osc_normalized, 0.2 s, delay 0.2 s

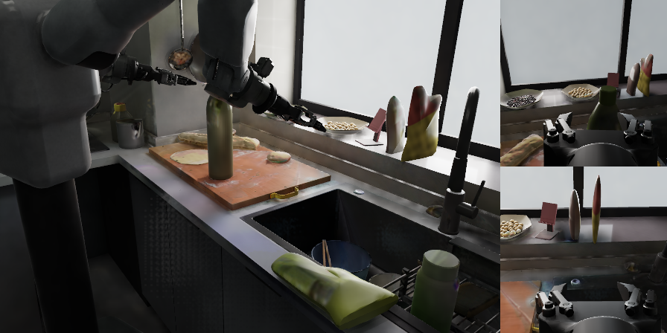R 488 -460 260, 77 -36 -53, -41 -91 4, 77. L 490 -29 342, 79 -56 -24, -58 -82 2, 72. Camera -490 -921 553, 77 53 -35, 56 -83 0

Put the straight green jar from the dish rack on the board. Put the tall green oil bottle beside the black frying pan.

[-0.072, -0.065, -0.155, -0.021, -0.029, -0.129, -1.00, 0.000, -0.004, 0.006, 0.001, -0.001, -0.005, -0.59]
